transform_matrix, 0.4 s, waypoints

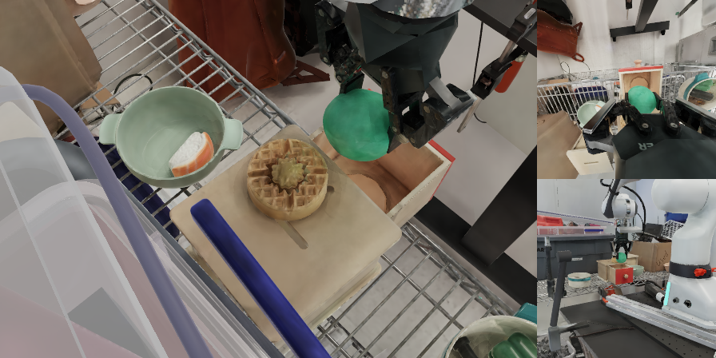R 633 -117 151, 0 0 -100, 6 100 0, 54. Camera 877 25 569, -29 -34 -89, -74 67 -1
matrix: -0.998 0.057 -0.004 0.633 0.057 0.998 0.003 -0.117 0.004 0.003 -1.000 0.151; gripper: 0.054

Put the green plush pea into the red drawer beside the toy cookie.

matrix: -1.000 -0.012 0.001 0.621 -0.012 1.000 -0.002 -0.106 -0.001 -0.003 -1.000 0.162; gripper: 0.014
